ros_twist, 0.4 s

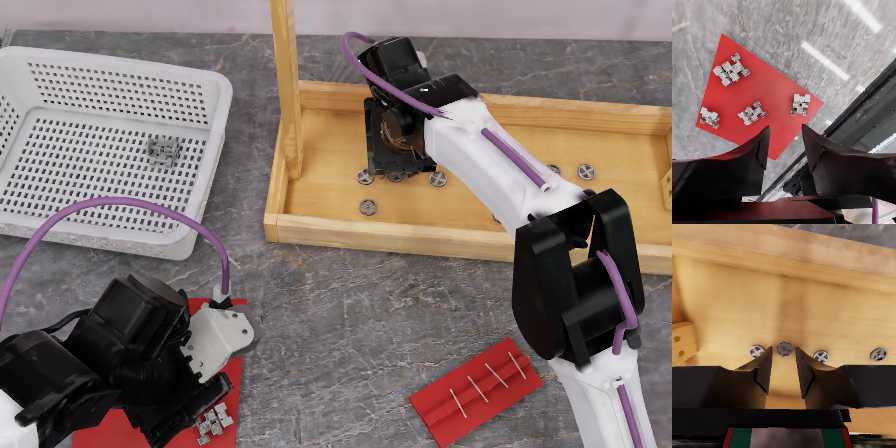R 509 -68 21, 47 5 -88, 10 -99 0, 36. L 167 178 69, 25 -33 -91, -81 -59 -1, 49. Camera -23 -3 841, 47 2 -88, 3 -100 0

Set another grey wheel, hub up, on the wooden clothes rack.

right_twist: {linear: {x: 0.002, y: 0.001, z: 0.004}, angular: {x: 0.00, y: -0.01, z: 0.00}}
right_gripper: {position: 0.037}
left_twist: {linear: {x: -0.025, y: -0.006, z: -0.037}, angular: {x: 0.00, y: 0.01, z: -0.07}}
left_gripper: {position: 0.049}
